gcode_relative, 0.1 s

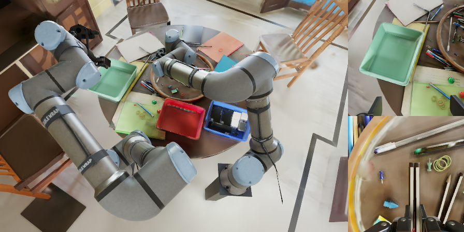R 603 50 63, 0 0 -100, 85 -53 0, 15. L 366 361 393, 46 0 -89, -1 -100 -1, 87. Camera -200 7 1017, 48 2 -88, 5 -100 1

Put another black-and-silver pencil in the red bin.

T1 G91 G1 X-6.3 Y-1.4 Z2.6 A0.0 B0.0 C0.0 S0.0
T2 G91 G1 X0.0 Y0.0 Z0.0 A0.0 B0.0 C0.0 S87.6
